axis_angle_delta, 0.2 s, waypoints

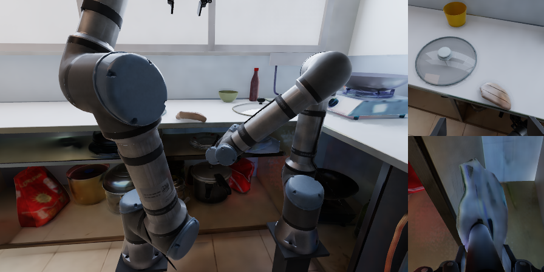R 444 -188 485, 74 -63 -23, 17 -15 97, 45. L 208 110 1073, 62 17 -77, 26 -97 0, 88. Camera -554 122 935, 93 -9 -35, -10 -100 0

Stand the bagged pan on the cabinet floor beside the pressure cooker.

right position: 0.0 0.0 0.0; rotation: 0.49 -0.45 0.74 0.8; gripper: 0.0
left position: 0.0 0.1 0.0; rotation: 0.00 -0.11 0.99 0.6; gripper: 8.8
